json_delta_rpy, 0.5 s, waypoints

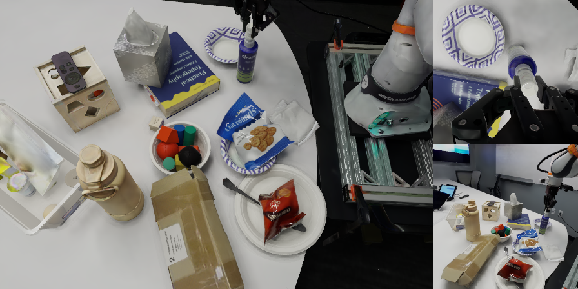R 341 -120 192, 1 0 -100, -77 64 -1, 26. Camera 384 514 776, 3 -46 -89, -100 -7 1

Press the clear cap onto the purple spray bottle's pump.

{"arm": {"position": {"x": 0.7, "y": -1.3, "z": -13.6}, "rotation": {"roll": 0.2, "pitch": 0.6, "yaw": 0.0}, "grip": 0.00}}
